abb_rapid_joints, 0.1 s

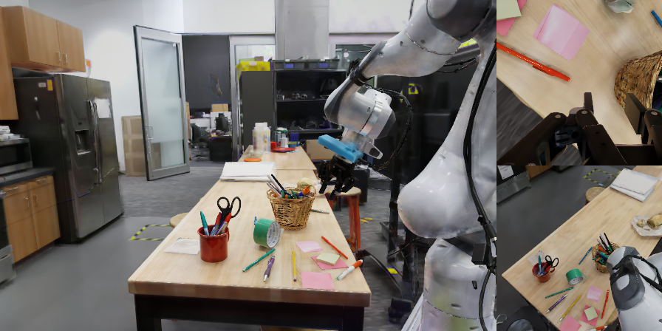R joints -27 -18 -16 -148 29 138 35, 383 -261 151, 37 17 -91, 92 -18 34, 34. Camera -50 657 421, 63 -76 -18, -77 -64 -1
MoveAbsJ [-26.7,-17.6,-15.7,-147.8,29.4,138.2,35.4], vmax, fine, tool0;
g_MoveTo 34.0;

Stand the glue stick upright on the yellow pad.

MoveAbsJ [-23.9,-9.2,-17.1,-138.0,36.4,144.6,29.4], vmax, fine, tool0;
g_MoveTo 33.6;
